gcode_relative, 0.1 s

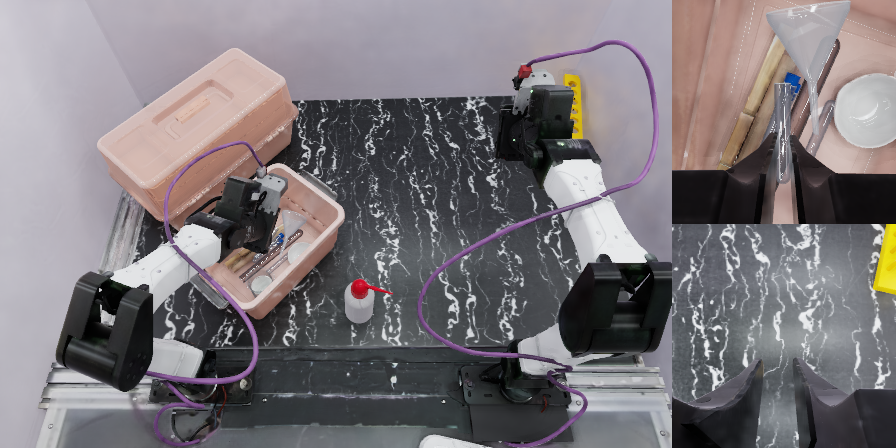R 428 -302 226, 81 1 -59, 0 -100 -1, 23. L 296 194 71, 54 -23 -81, -41 -91 -1, 10. Camera -176 11 941, 50 3 -86, 1 -100 -3

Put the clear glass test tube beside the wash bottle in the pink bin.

T1 G91 G1 X0.0 Y0.0 Z0.0 A0.0 B0.0 C0.0 S23.1
T2 G91 G1 X0.0 Y1.0 Z-3.2 A0.0 B0.0 C0.0 S0.0
